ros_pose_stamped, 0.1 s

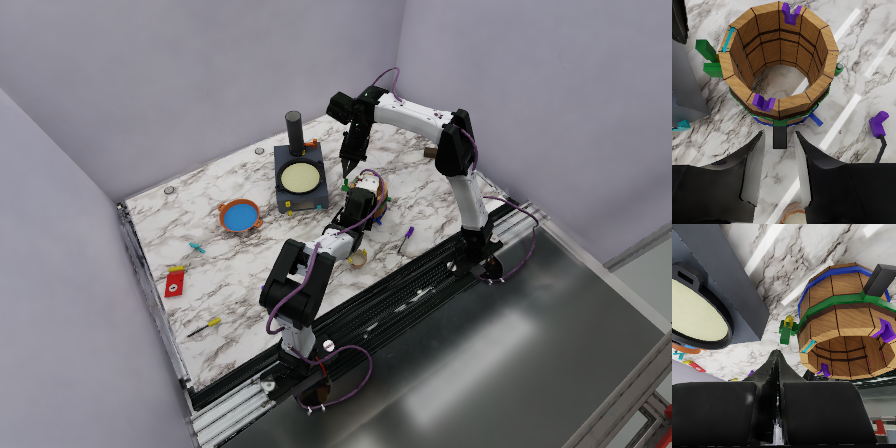R 386 -90 140, 12 12 -98, -69 -70 -18, 0. L 262 -65 91, 56 -66 -50, -76 -65 1, 34. Camera -183 311 940, 45 -29 -85, -54 -84 0
right_pose: {position: {x: 0.3864, y: -0.0901, z: 0.1401}, orientation: {x: -0.922, y: 0.378, z: -0.034, w: 0.081}}
right_gripper: {position: 0.0000}
left_pose: {position: {x: 0.2615, y: -0.0648, z: 0.0905}, orientation: {x: 0.788, y: -0.359, z: 0.453, w: 0.212}}
left_gripper: {position: 0.0336}

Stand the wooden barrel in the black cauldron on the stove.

right_pose: {position: {x: 0.3862, y: -0.0902, z: 0.1401}, orientation: {x: -0.922, y: 0.378, z: -0.034, w: 0.081}}
left_pose: {position: {x: 0.2612, y: -0.0650, z: 0.0908}, orientation: {x: 0.787, y: -0.362, z: 0.453, w: 0.212}}
left_gripper: {position: 0.0304}
